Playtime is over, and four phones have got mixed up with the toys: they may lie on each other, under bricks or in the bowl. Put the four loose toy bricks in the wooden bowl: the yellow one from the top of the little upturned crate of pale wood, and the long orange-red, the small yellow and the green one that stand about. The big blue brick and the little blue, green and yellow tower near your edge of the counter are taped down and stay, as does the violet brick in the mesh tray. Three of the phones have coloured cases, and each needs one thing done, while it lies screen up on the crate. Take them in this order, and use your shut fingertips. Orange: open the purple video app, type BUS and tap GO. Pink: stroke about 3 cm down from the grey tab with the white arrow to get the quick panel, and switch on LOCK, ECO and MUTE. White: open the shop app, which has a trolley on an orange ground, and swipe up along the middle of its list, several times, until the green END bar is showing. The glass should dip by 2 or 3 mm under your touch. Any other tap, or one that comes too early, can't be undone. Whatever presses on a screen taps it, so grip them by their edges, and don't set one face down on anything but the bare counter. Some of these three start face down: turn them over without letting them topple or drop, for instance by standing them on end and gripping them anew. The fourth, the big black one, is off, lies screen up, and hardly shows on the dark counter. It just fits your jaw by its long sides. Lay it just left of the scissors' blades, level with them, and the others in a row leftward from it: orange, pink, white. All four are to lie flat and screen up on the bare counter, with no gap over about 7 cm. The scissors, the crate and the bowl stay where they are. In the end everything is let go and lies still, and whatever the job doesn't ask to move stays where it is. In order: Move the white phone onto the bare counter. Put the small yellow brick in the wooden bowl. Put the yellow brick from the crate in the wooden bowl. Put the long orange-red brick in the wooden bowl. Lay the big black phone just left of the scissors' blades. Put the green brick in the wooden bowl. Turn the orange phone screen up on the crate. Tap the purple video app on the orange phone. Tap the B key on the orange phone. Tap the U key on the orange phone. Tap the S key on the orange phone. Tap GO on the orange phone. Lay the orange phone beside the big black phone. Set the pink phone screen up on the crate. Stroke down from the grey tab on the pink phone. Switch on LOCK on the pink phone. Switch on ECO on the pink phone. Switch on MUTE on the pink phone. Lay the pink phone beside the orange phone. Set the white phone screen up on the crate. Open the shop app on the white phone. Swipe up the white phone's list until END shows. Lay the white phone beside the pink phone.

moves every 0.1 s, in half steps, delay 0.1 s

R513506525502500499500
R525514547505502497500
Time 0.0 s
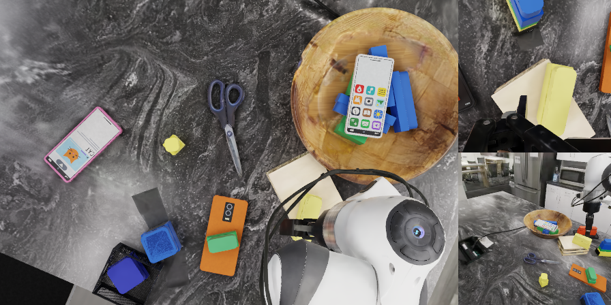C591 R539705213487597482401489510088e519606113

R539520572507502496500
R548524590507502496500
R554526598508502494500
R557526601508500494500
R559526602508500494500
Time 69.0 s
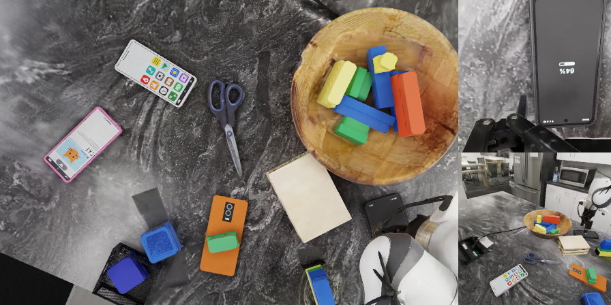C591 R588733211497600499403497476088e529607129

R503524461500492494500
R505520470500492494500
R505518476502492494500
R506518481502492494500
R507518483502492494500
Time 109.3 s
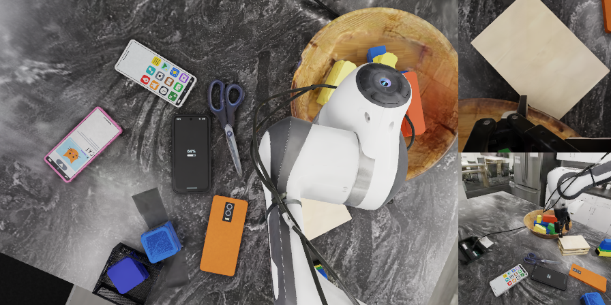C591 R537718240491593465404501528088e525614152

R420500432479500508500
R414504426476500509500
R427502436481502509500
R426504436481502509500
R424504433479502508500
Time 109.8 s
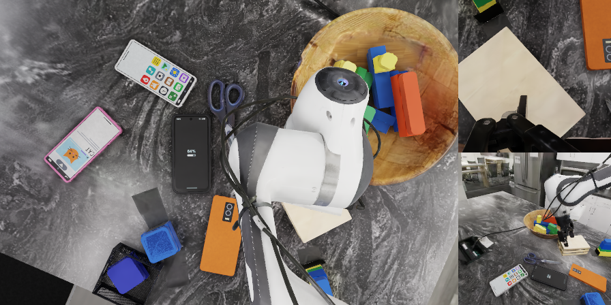C591 R525720231489588453403501524088e523613152

R416506426476500509500
R429504439481502507500
R428510441479502506500
R427516438477502506500
R420522434475500507500
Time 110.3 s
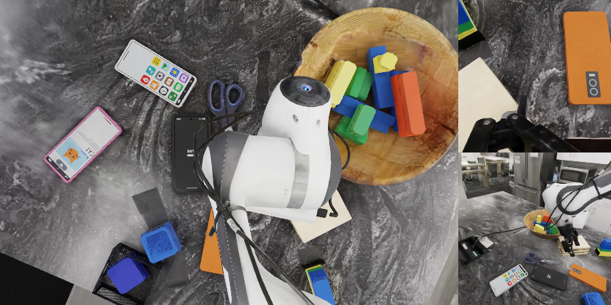C591 R514723221488582443402500521088e521614152

R431520446479502506500
R439526454482502505500
R448528459484504505500
R453530463484504504500
R455528468486504504500
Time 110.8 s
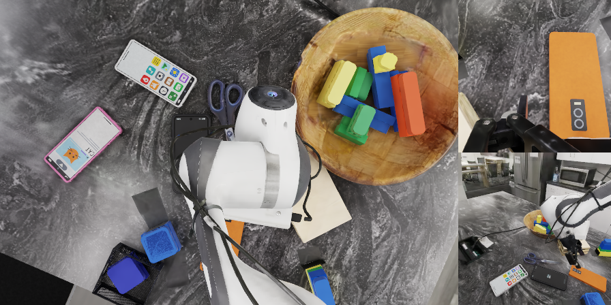C591 R505729212489575435401500517088e520615155

R458524475489504503500
R465514483491506503500
R472514489495508503500
R477514493496508501500
R479516494498508501500
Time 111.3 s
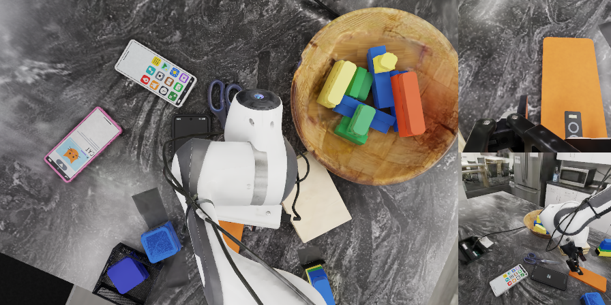C591 R501733209489571431401500516088e519616158

R479518494498508501500
R479518494498508501500
R478518496498506501500
R478512496499506502500
R478506496499506502500
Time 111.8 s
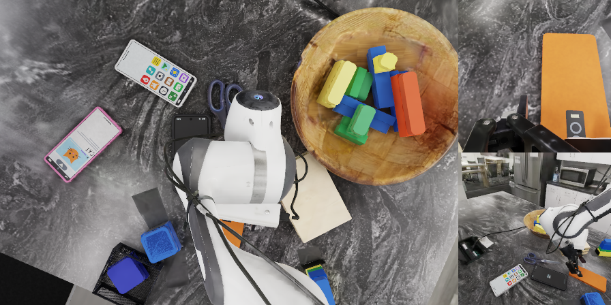C591 R501737209489571430401500516088e520617160

R480502496499506502500
R480500496499506502500
R480500496499508502500
R480500496499508502500
R484500497500506500500
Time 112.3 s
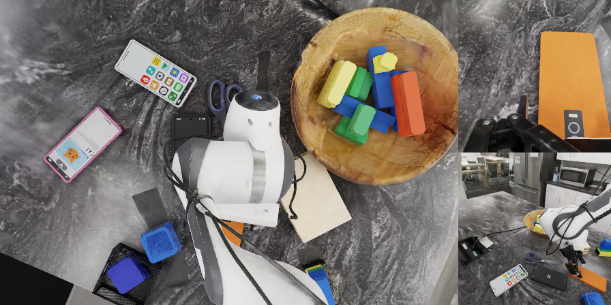C591 R500737208488570430401500517088e520618160

R490498497
R496498499
hold
hold
R502498499
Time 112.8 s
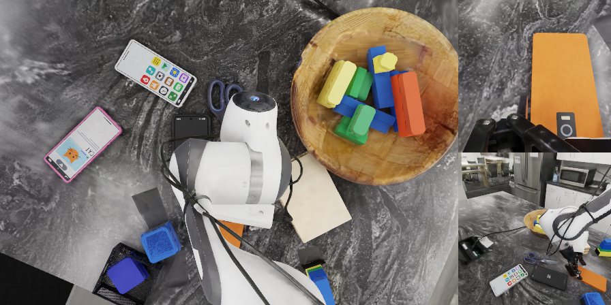C591 R498738208487570430402500519088e519618160

hold
hold
hold
hold
hold
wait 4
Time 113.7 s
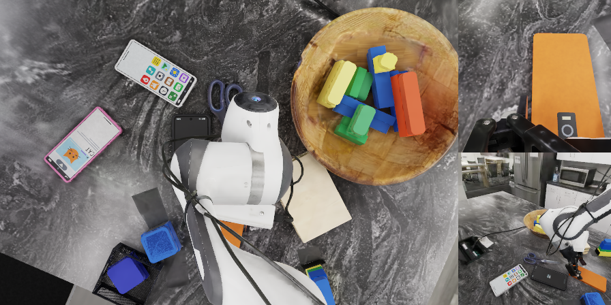C591 R498737208486570430402500519088e520618160

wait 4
R502506501
R502512501
R502516501
R502520501
R502522501
